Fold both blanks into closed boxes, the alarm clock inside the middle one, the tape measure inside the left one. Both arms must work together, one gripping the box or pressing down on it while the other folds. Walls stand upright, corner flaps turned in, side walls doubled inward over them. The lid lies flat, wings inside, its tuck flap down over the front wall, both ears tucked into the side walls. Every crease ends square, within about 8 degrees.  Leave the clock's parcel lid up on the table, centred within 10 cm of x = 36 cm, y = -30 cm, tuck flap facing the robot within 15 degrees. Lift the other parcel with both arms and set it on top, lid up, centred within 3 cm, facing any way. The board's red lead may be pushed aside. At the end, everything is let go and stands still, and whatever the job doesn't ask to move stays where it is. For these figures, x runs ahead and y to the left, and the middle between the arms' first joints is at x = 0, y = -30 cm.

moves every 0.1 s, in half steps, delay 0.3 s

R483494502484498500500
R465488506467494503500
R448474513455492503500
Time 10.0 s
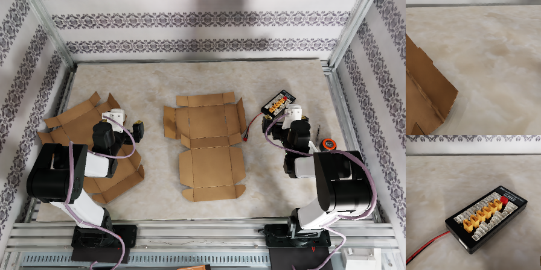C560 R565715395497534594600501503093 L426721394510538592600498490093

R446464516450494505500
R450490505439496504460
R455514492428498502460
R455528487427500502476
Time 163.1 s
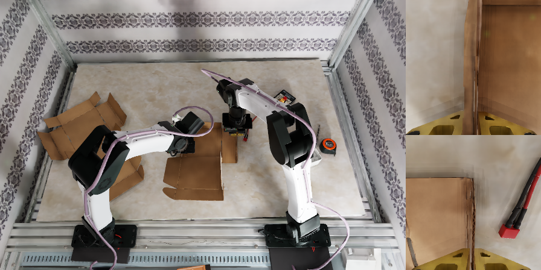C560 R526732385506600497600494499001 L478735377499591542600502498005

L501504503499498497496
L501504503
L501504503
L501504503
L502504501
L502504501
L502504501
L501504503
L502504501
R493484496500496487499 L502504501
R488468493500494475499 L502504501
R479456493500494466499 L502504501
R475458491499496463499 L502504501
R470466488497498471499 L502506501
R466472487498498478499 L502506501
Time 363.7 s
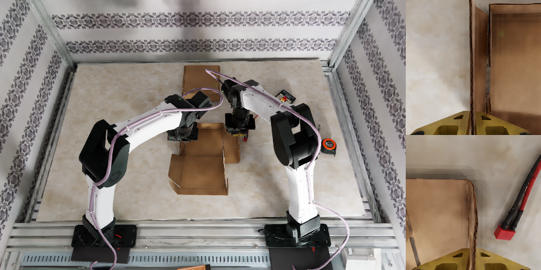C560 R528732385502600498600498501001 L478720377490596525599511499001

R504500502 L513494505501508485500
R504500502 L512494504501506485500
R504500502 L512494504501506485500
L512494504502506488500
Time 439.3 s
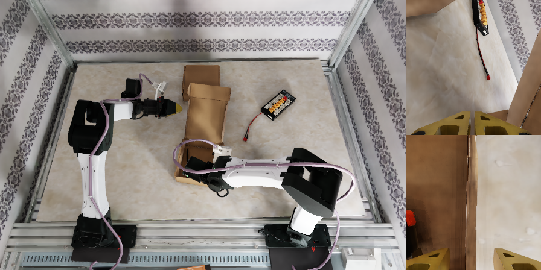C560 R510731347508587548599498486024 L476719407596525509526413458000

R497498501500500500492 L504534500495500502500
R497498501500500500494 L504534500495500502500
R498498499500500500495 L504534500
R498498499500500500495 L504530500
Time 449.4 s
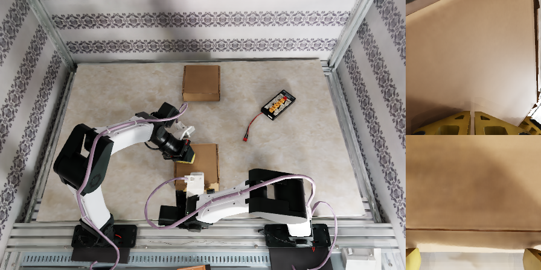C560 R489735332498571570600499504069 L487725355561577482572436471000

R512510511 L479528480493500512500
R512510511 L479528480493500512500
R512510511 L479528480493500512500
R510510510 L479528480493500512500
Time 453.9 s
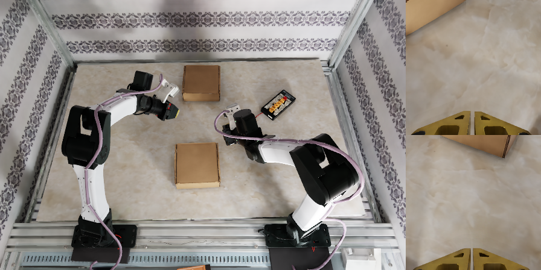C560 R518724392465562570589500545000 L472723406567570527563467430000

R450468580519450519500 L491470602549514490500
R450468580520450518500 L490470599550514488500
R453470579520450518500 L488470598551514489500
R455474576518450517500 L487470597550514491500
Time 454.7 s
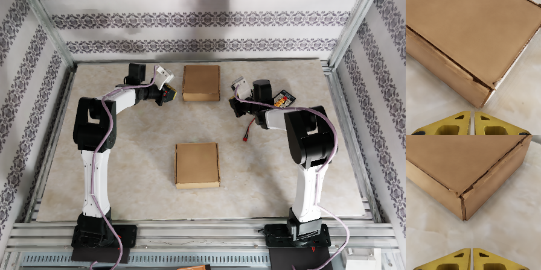C560 R523724423446552566577500564000 L469726432573553542556487418000

R454496518503462511500 L491472534524508497500
R452498513502464513500 L495470518517508498500
R455498521502466513500 L496470512514506499500
R459500517501468512500 L496474512513506498500
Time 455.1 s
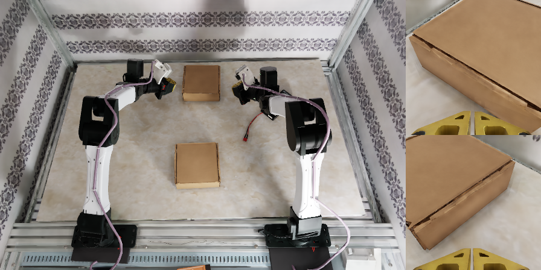C560 R525723436438548562570498572000 L467727442576546546554496416000

R460500508501470512500 L495476509510504498500
R456498501501472512500 L495476509510504498500
R454498498501474512500 L495476509510504498500
R453498500501474512500 L496476507508504498500
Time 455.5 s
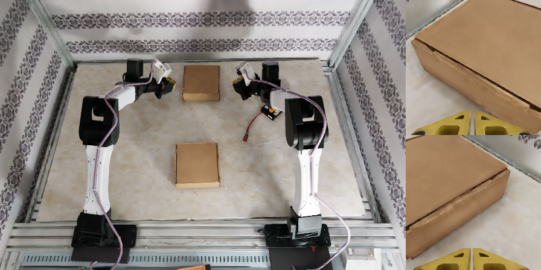C560 R526724442433546558565497576000 L467726443576545546553497415000

R455496499502476510500 L496478507508504498500
R456498490500480509500 L497480505507504499500
R457502479495484509500 L501484503507504499500
R455500478495484509500 L501488503
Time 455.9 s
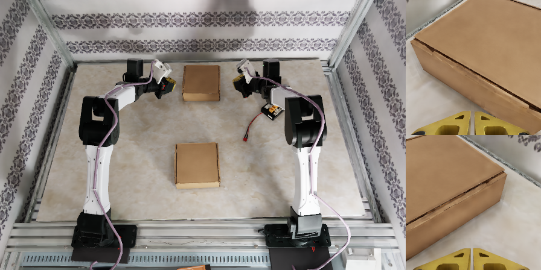C560 R526724445431546557562497578000 L467726443577545546552497415000

R455500478497484510500 L500492500
R455500478497484510500 L499492502
R455500478497484510500 L499492502
R456498481498484508500 L499492502
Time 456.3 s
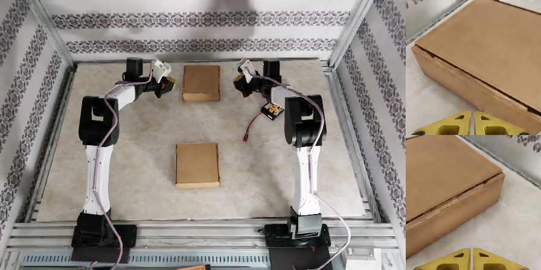C560 R526724445431546556562497578000 L467725443577544546551499414000

R456496481498484508500 L499492502
R462496482498486508500 L499492502
R466498484498486508500 L499492502
R471500487499490506500 L499494502
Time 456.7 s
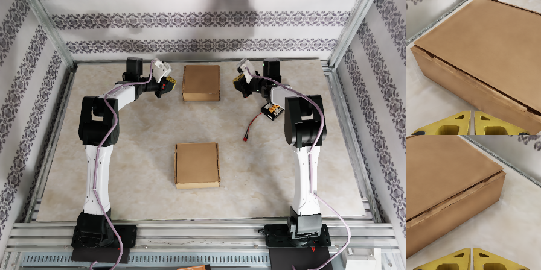C560 R526725445431546556562498578000 L468725443578544546551499414000

R481500492498494504500 L499494502
R492502498 L499494502
R501504503 L499494502
R503504504 L499494502
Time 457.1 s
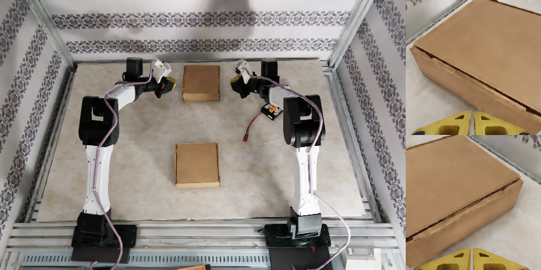C560 R522724442427544552558500582000 L468725443578543545551499414000

R504502505 L499496502
R504500505 L499496502
R503496504 L500496500
R503496504
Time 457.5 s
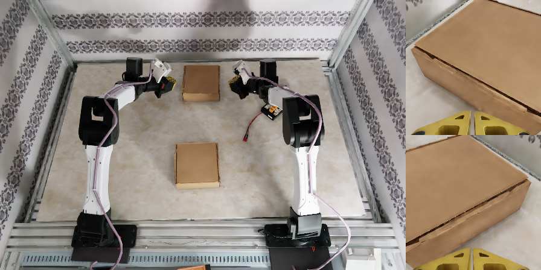C560 R521725442426544551557501582000 L467725443578543546551499414000

R503496504
R503496504
R503496504
R503496504
R503496504
R503496504
R503496504
R503498504
R503498504
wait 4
R486526501500498500500 L513524500497498501500
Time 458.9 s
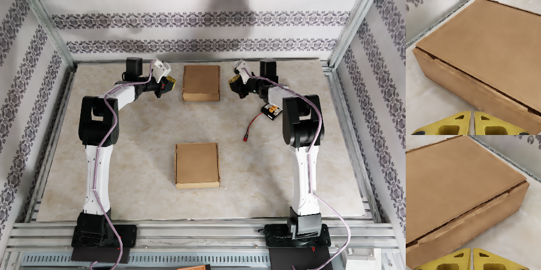C560 R521724442426544551557500582000 L467725443578543546551500414000

R470550505500494500500 L528552499
R462564507500494500500 L535568498
R450562505502494501500 L542582498493496501500
R445544505504494502500 L548600494487494502500
R445510509508496502500 L548596491483494502500
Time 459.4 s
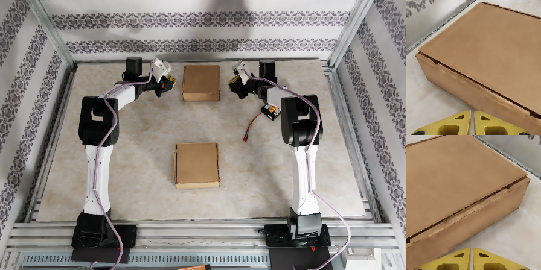C560 R520730443426545550557502582000 L469723444578540548550504414000

R449488511510500503500 L544580494483492502500
R451480508508500502500 L540562497486492501500
R439480504507498504500 L551562493486494501500
R444482499507494504500 L547564489484498500500
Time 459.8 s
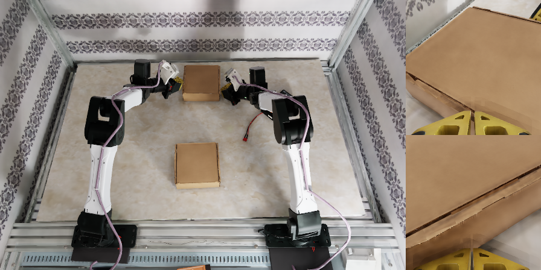C560 R514737444426547549556502583000 L475726444578539548550506414000

R448484491506490506500 L544566485484500500500
R450478471506488506500 L541560465482502500500
R450470453506486506500 L541552449482502500500
R454468437506486506500 L533550434481502501500
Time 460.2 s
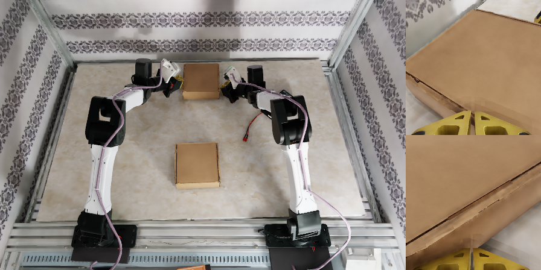C560 R513737446429547552560501580000 L475726446576539552554507416000

R461458429503488506500 L519548426478500502500
R465446422505488507500 L511548420478498504500
R469446418508488506500 L507546415480496503500
R473446415510490507500 L507544411482496504500
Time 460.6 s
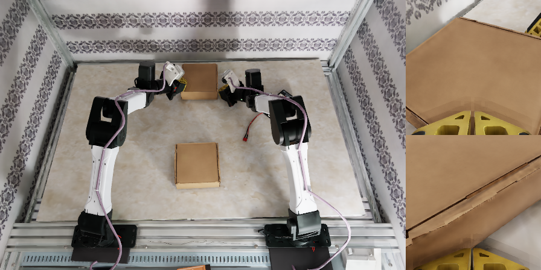C560 R511739440429548551559502581000 L479725440578538550552507415000

R479444421511492508500 L504542412483494502500
R483444425512494507500 L502540415485494503500
R488442430514494508500 L501532421487492502500
R489442431515496506500 L500504432496492500500
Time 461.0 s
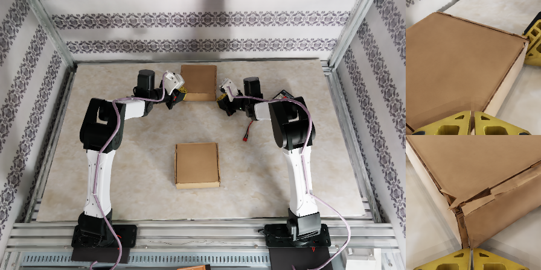C560 R509738429428549548557504582000 L479726429578539548551505414000

R489442431515496506500 L501484439503492499500
R490442434517496507500 L503480440503492499500
R492444434517498507500 L501488439503492499500
R494446435517498507500 L500496436500492500500
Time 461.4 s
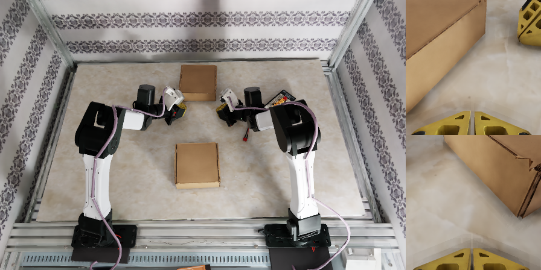C560 R509738415426550546555505583000 L478731413578544545551499414000

R494448435515500506500 L500500436500492500500
R494448440515500506500 L500498441500492500500
R493450446515500506500 L501496448501492498500
R495452463515500506500 L500496466501492498500
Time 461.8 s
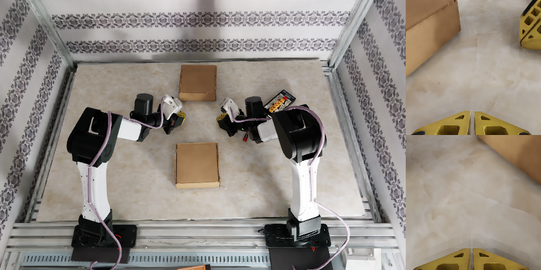C560 R509737403426549546554505584000 L478730402577544546551500414000

R495456470515500506500 L499498472500492500500
R496458473513500505500 L500500475498492499500
R496460473513500505500 L500502475497492501500
R495460475512500504500 L501504478497492501500
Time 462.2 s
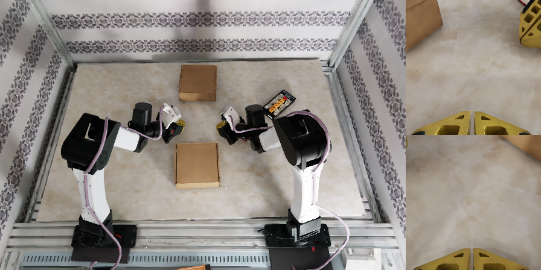C560 R509735396425548546554504584000 L478729395578543546551501414000

R496462478513500505500 L499504481497492501500
R496462478512500504500 L497506480496492500500
R494464477512498504500 L497506480496492500500
R496464482512498504500 L499506486496492500500
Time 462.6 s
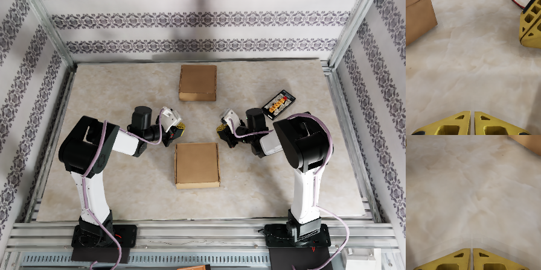C560 R509735393425548546555504584000 L478729391577543547551502414000

R496464491512500504500 L498506495497492501500
R498466499512500504500 L499506502497492501500
R498466499512500504500 L498506504497492501500
R496466498512500504500 L499508502496492500500
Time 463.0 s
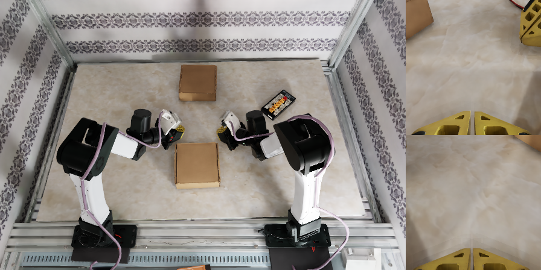C560 R509735390425548546554503584000 L478729389577543547551501414000

R496466498512500504500 L499508502496492500500
R496466498512500504500 L499508502496492500500
R496466498511500506500 L497508501496494500500
R497466496511498506500 L498508499496494500500
R497470496509498505500 L498508499496494500500
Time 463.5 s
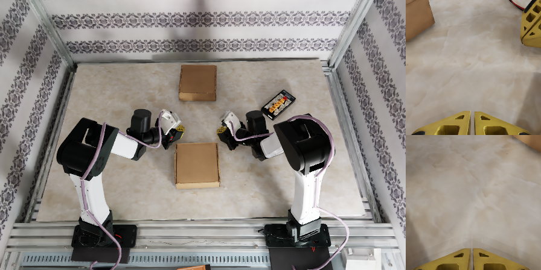C560 R509734391426548547555503584000 L478728389577542548552502414000

R497480496505498503500 L499508497
R497492496 L499508497
R498502495 L499508497
R498504495 L499506497
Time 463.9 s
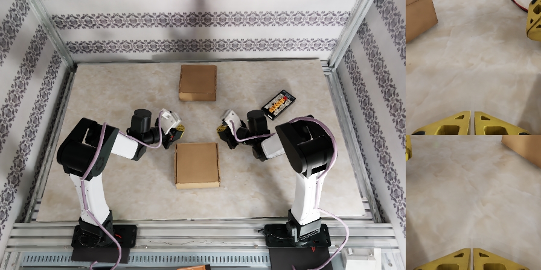C560 R509731391425544549555501584000 L478728390576542549554501416000

R497502496 L499506497
R497502496 L499504497
R499502497
hold
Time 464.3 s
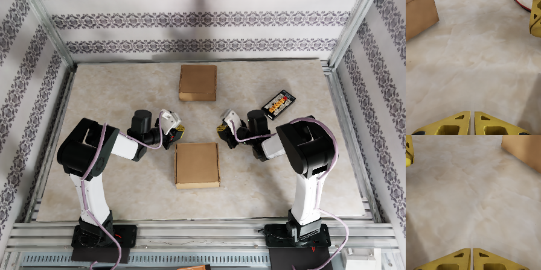C560 R509730391425544549555500584000 L478729389576543550555500416000

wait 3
R511502526500502500500 L484502526
R520502556 L469502549
R529502581500504500500 L459502573
R530512580499506497500 L461506565
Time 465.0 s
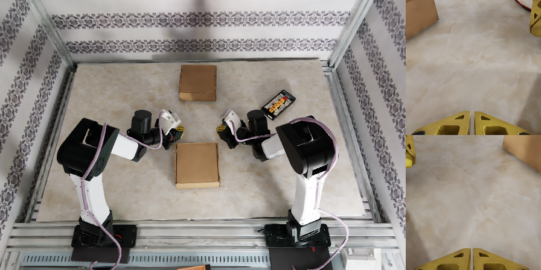C560 R508730390424544549554500584000 L478729389576543550555500416000

R534530568494504494500 L463514557496508503500
R529540561490500493500 L465518554494512503500
R528538567490500493500 L462518562494512503500
R529534577492502494500 L461516568494510503500
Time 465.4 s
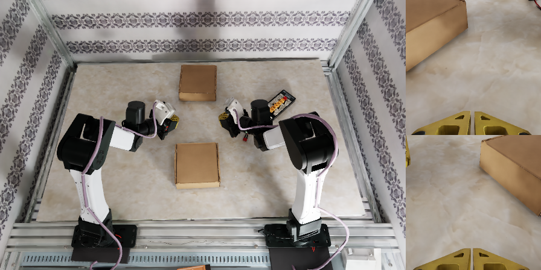C560 R511725401424539552556499583000 L472727400574540553557502418000

R526538578492500494500 L467520566492510502500
R521542570489500494500 L475522559490512502500
R520546569489498494500 L483526561490510502500
R516548572489498494500 L487526566488508501500
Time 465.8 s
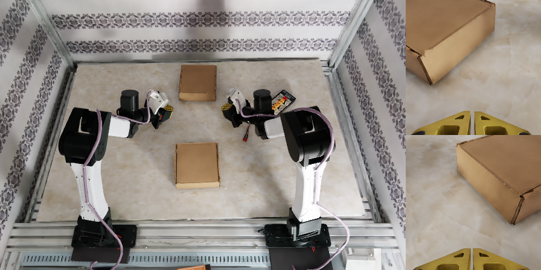C560 R514725414425539553557498582000 L465726414575540553556504417000

R513548568489498494500 L492526562488508501500
R514550571489500494500 L495528565488506501500
R515552569488500493500 L495530565488506501500
R514552567489500494500 L494530562488506501500
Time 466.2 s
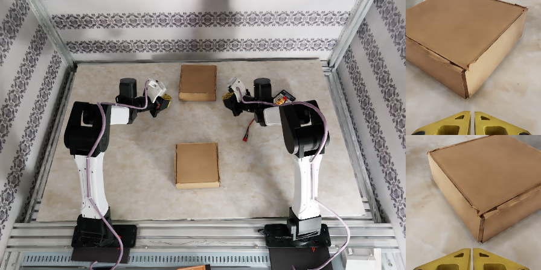C560 R514725425425539553557498582000 L464727425576540552555504417000

R517552557488500493500 L492530553488506501500
R518554543488500493500 L490530540487504502500
R519556537488500493500 L490530531488504501500
R517556532489500494500 L489530524488504501500
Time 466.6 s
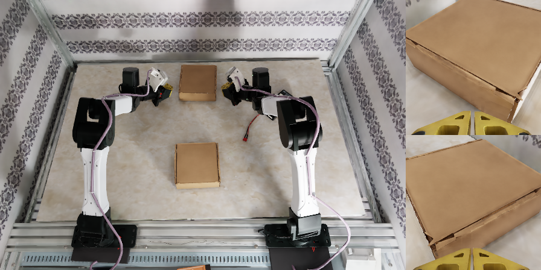C560 R514725438425539553557498582000 L464727439576540551554504416000

R518556526489500494500 L490530519488504501500
R518554521489500494500 L490528515488504501500
R518550521489500494500 L489526512490506502500
R518548517491500495500 L489524508491506500500
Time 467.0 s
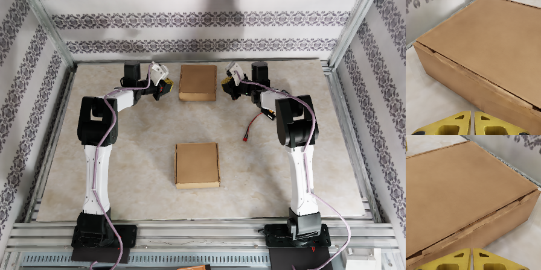C560 R514726443425540553557498582000 L465728444576541551554503416000

R515548506491500495500 L493524496491506500500
R512548495491500495500 L496524486491506500500
R508548493491498495500 L500522484493506501500
R510548494491500495500 L500522484493506501500
